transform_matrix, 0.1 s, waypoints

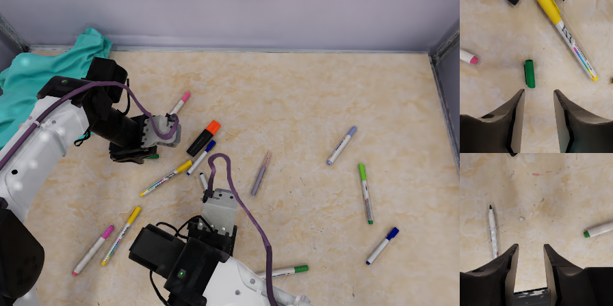R 202 23 73, 37 -9 -92, -20 -98 2, 31. L 426 186 63, -2 -42 -91, -100 1 2, 32. Camera 163 -17 747, 36 1 -93, 1 -100 -1
right matrix: 0.906 -0.203 0.370 0.202 -0.182 -0.979 -0.093 0.023 0.381 0.017 -0.924 0.073; gripper: 0.031
left matrix: 0.000 -1.000 -0.020 0.426 -0.910 0.009 -0.415 0.186 0.416 0.018 -0.909 0.063; gripper: 0.032

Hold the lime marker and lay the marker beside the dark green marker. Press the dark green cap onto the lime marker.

right matrix: 0.882 -0.252 0.398 0.196 -0.221 -0.968 -0.123 0.049 0.416 0.020 -0.909 0.071; gripper: 0.032
left matrix: -0.011 -1.000 -0.017 0.426 -0.911 0.017 -0.412 0.186 0.412 0.010 -0.911 0.063
